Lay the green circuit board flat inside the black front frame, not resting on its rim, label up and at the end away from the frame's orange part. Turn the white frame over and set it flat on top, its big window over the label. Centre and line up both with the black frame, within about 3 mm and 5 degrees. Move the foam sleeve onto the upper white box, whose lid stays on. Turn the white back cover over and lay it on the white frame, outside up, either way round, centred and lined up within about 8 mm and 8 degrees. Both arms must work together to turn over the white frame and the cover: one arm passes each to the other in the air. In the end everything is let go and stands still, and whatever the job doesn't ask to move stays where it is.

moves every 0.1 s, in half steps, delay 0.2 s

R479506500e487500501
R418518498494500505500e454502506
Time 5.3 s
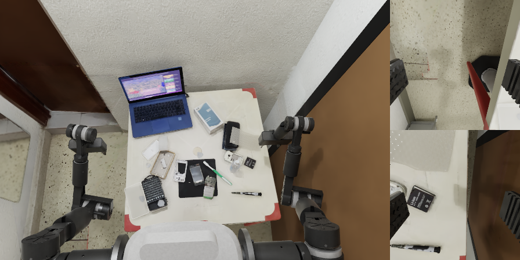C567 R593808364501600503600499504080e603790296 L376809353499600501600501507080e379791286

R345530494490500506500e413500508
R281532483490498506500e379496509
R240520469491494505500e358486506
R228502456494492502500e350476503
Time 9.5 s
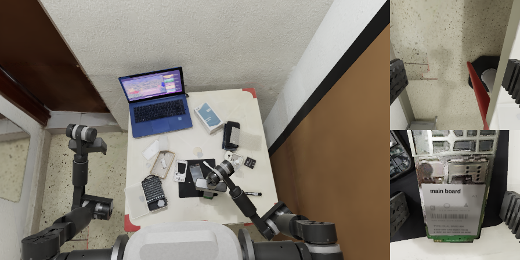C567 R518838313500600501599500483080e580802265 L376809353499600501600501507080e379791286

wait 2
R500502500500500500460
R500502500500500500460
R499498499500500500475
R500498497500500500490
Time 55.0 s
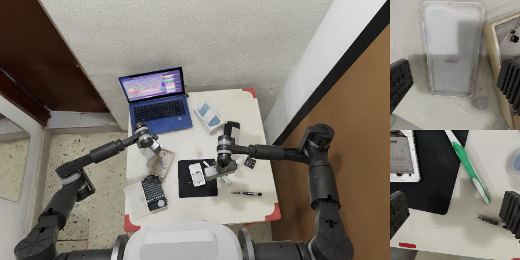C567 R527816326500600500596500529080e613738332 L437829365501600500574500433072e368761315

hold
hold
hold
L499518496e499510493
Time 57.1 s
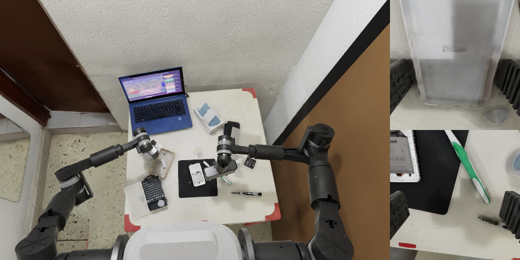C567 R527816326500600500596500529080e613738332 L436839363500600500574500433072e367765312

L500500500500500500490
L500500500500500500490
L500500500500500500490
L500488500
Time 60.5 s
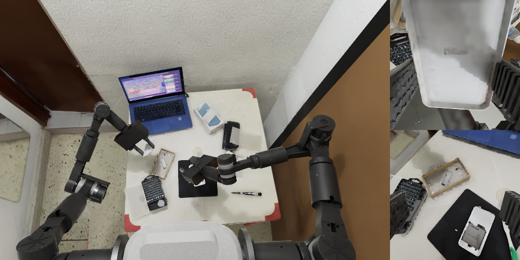C567 R488789335444571542571516569080e609724337 L444791351566561456575450543059e375775305

R464474508518488514500 L506464492470484487490
R464476505515490514500 L506466489470484487490
R463476504513490512500 L506466489471484486490
R464476505515488514500e493498501 L506466489470484487490
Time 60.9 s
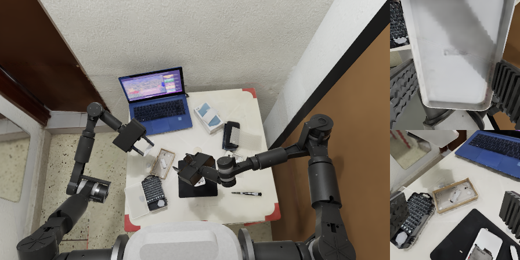C567 R479783336432559544562514577080e608724337 L446783348578541452562458566059e377778302

R464476505515488514500e494498502 L508466491470484487490
R467478505516490512500 L508464491470486484490
R464476505515490514500 L505466490470488484490
R463478504515488514500 L505466490467492484490
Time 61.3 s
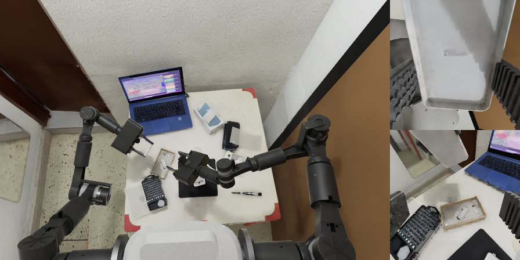C567 R472777337423546544554511584080e607726337 L447775346586521454551469581059e378782298

R463476506515490514500 L505466488467494484490
R464478505515490514500 L506466489468492483490
R464478505515488514500e493514498 L506466489468492483490
R466478507515490514500e493512498 L506468489468494483490
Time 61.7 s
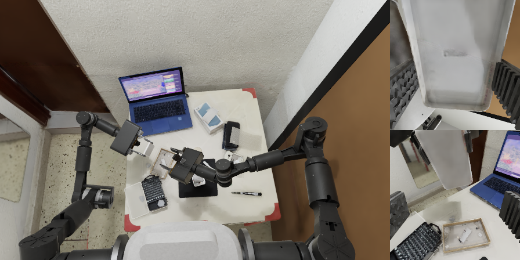C567 R465772338416534542547506588080e606730336 L448768344590502456544482588059e381785293

R466476507515490514500 L506466489468494483490
R472484501509492510500 L503474492475494487490
R481490503507494507500 L502484493484496491490e499516474
R490494501 L502494496492498494490e494508487
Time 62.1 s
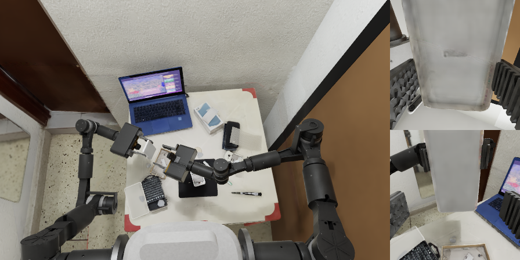C567 R458768339410522538540501592080e605733335 L449761342591483462538498592059e384790287

hold
hold
hold
hold
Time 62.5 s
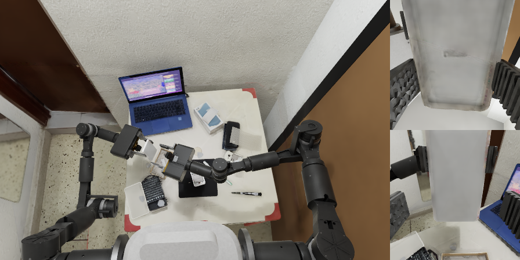C567 R457767339409520537538500593080e603735335 L449760342591478463537500593059e384791285

R485504508e484498503
R458512522500500497500e460496506
R452512521e452496506
R471504510e473498503
R492500500
hold
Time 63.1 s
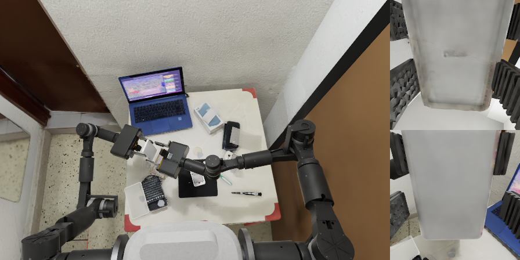C567 R450769342410521537538500592080e598735335 L449760342591478463537500593059e384791285

hold
hold
R501500501500500500468
R500500500500500500468
R500500500500500500483
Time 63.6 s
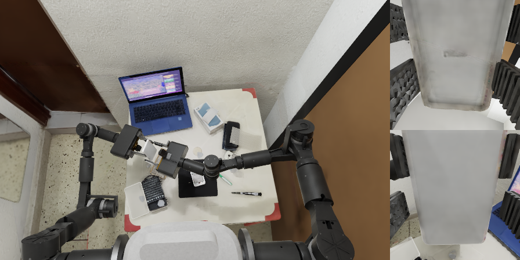C567 R450769342410521537538500592062e598735335 L449760342591478463537500593059e384791285

R500500500500500500489
R500500500500500500489
R500500500500500500489
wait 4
L500500500500500500514
L500498500500500500514
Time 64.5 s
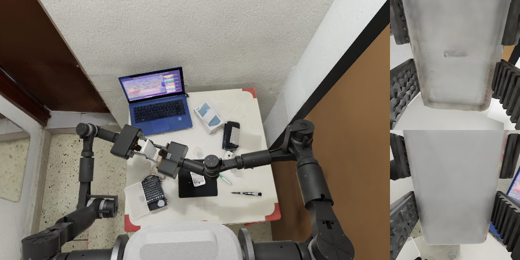C567 R450769342410521537538500592059e598735335 L449760342591478464537500593062e384791285

L500500500500500500507
hold
hold
hold
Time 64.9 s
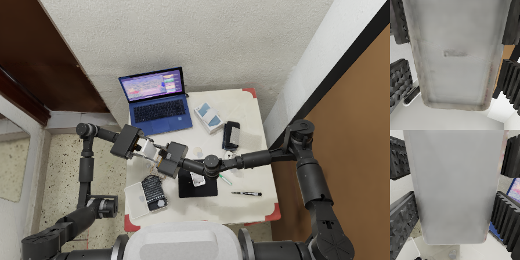C567 R450769342410521537538500592059e598735335 L449760342591478463537500593072e383791285

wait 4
L483504507e488494508
L448514522e468484518
L438516526e463480522
L466506516e479488513
L491500505
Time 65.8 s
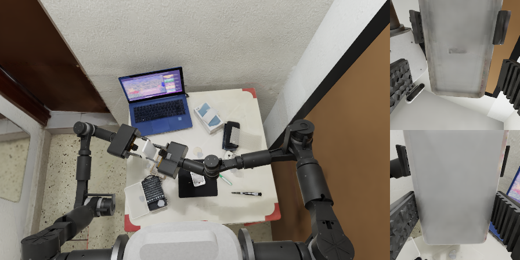C567 R450769342410521537538500592059e598735335 L442762344590478463538500593072e380790287

hold
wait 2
R501506507499502499490e497500500
R504524523490512495490e493506498
R513546542481524490490e483516496
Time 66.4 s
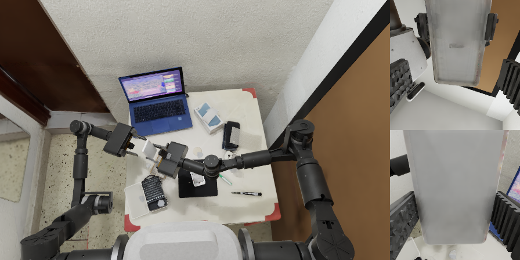C567 R450770342410521537538501592059e597735335 L441762345590478463538500593072e378789288

R520570549473532484490e476524494
R531594550466540480490e471530491
R542614538458544473490e465534488
R554630513451544469490e461536486
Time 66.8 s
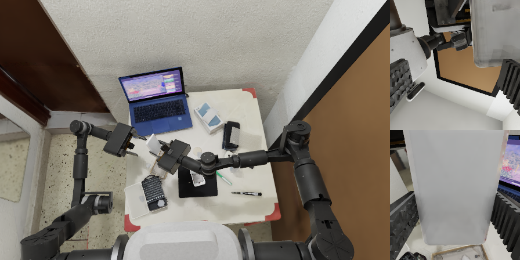C567 R457787355428544553564513576059e592739334 L441762345590478463538500593072e378789288

R565634485447542464490e461538484
R572632452444538459490e460540482
R574618424441532458490e459538481
R568596399443526460490e463536479
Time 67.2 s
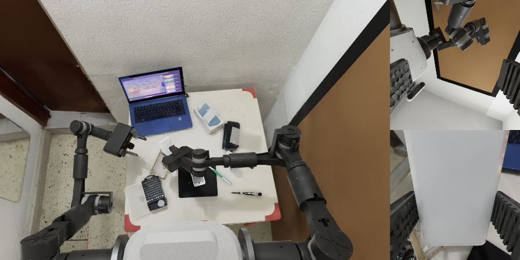C567 R470813352458577548586516549059e585746331 L441762345590478463538500593072e378789288

R564570389447520462490e463532479
R555546387451512466490e467528481
R544526402458506473490e474522483
R528512424467504481490e481516488
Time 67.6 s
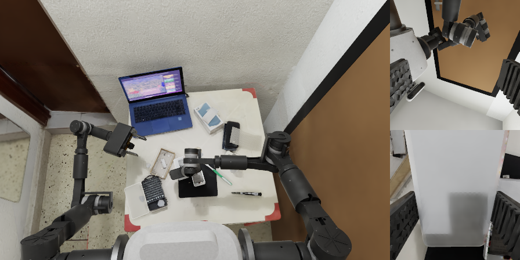C567 R485829330490598516595505531059e578752328 L441762345590478463538500593072e378789288

R515504457481502488490e485510492
R504502483493500495490e493504495
R499500496
hold
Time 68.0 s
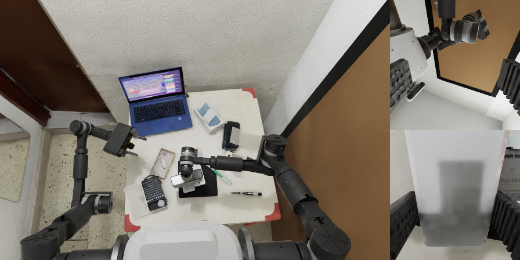C567 R489831319500600501596500529059e576755326 L441762345590478463538500593072e378789288

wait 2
R527508524e529498506
R577516565500498500490e578492516
R593518578e593488517
R557510546e553492509
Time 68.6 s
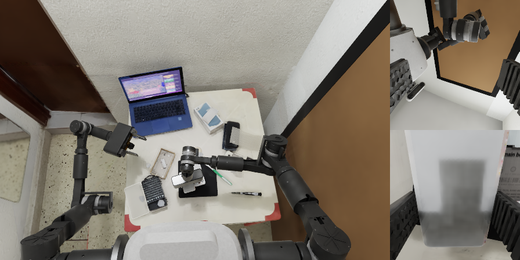C567 R498833326500600500595500530059e581754327 L441762345590478463538500593072e378789288

R519502515
hold
hold
hold
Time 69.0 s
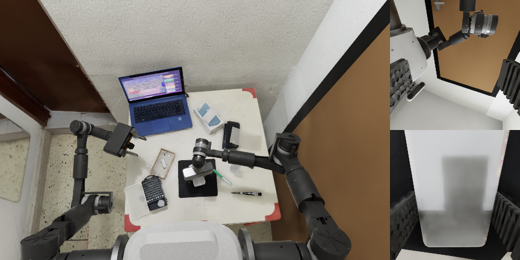C567 R503834330500600500596500529059e588754328 L441762345590478463538500593072e378789288

R500506500
R500510500
R500508500500500500514
R500502500500500500514
R500500500500498500506
hold
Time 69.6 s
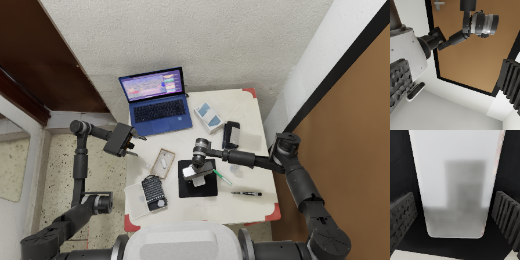C567 R502834330500600500596500529073e588754328 L441762345590478463538500593072e378789288

hold
hold
R500488500
R500476500
R497444511500500500508
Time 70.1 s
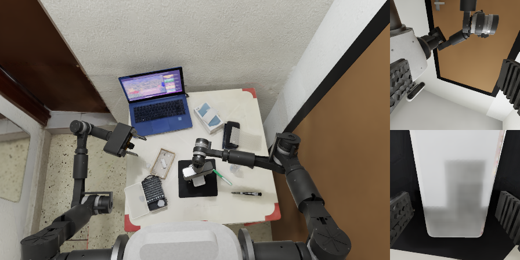C567 R502834330500600500595500530073e588752328 L441762345590478463538500593072e378789288

R493416522500500500508
R490404531
R490404533
R493444522
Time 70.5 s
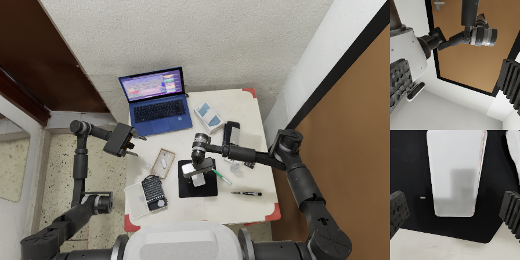C567 R502820333501600499595500530080e587747331 L441762345590478463538500593072e378789288

R497484508
hold
hold
hold
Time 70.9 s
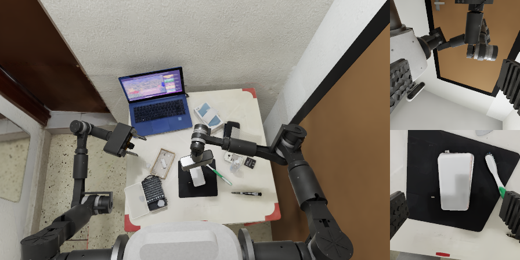C567 R501812336500600501596500529080e587742333 L441762345590478463538500593072e378789288

hold
hold
hold
hold
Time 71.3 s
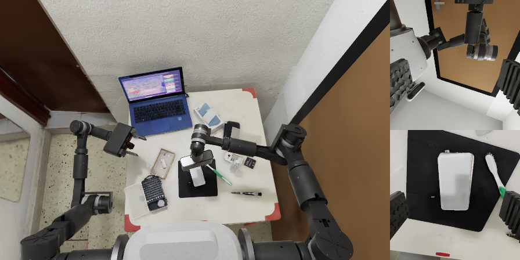C567 R501812336500600501596500529080e587742333 L441762345590478463538500593072e378789288

hold
hold
hold
hold
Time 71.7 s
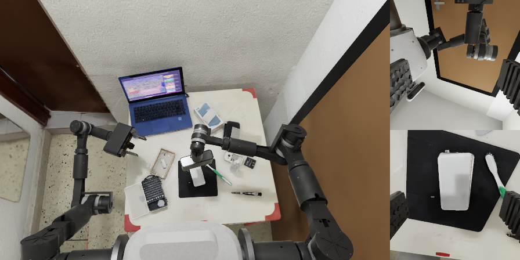C567 R501812336500600500596500529080e587742333 L441762345590478463538500593072e378789288

hold
hold
hold
